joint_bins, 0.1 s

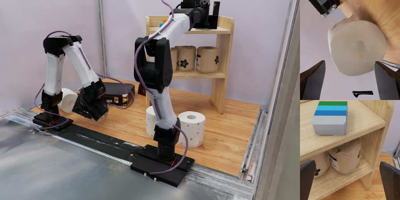R joints 1 63 82 -19 -1 1, 357 -297 470, 100 3 0, 3 -100 -1, 88. L joints -79 106 43 -74 -45 -28, 124 237 79, 60 62 -50, -64 1 -77, 65. Camera -668 -616 553, 80 45 -38, 49 -87 0

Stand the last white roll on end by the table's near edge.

128 128 128 128 128 128 248 130 128 125 129 125 127 184
